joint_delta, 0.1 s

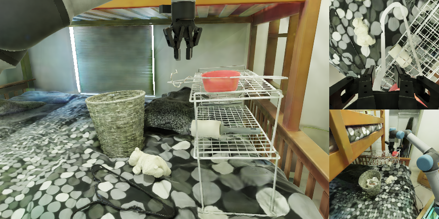R joints -183 -50 27 -68 -90 -83, 744 94 460, 3 0 -100, 98 -17 3, 34. Camera 232 -476 511, 58 76 -30, 79 -61 -1

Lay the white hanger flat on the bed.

R499501505491499496501
